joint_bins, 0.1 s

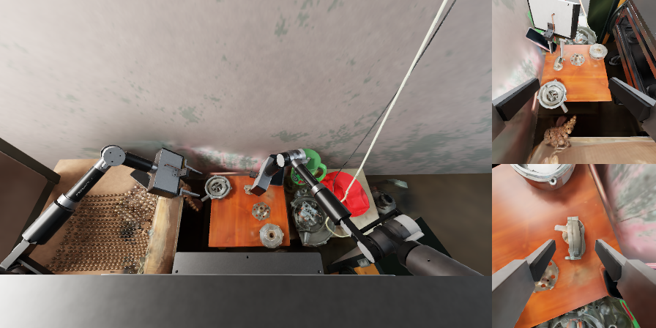R joints 129 -97 -119 -41 27 65 -47, 581 -34 87, 14 30 -94, 92 -39 2, 46. L joints -96 -70 120 -106 -58 74 57, 496 189 266, 1 -71 -71, -100 -1 0, 82. Torso joints 231. Base. Camera 146 0 978, 52 1 -85, 0 -100 -1

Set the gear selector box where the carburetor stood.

128 128 128 129 129 128 128 144 128 128 128 128 128 128 128 255 128 128 128 128
